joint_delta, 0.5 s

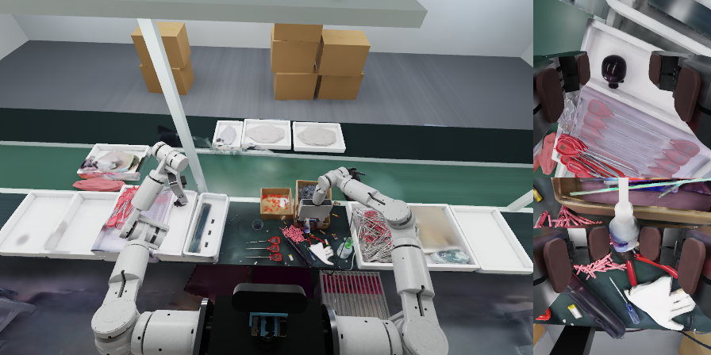R joints -2 82 144 44 -64 62 28, 596 -234 51, 2 0 -100, 0 -100 0, 27. L joints -154 -75 126 -76 -37 115 38, 678 468 230, 20 8 -98, -92 -33 -22, 82. Camera -80 15 1358, 62 0 -78, 3 -100 2

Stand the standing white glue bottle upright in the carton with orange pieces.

R506498500506500502503499 L500500500500500500500501
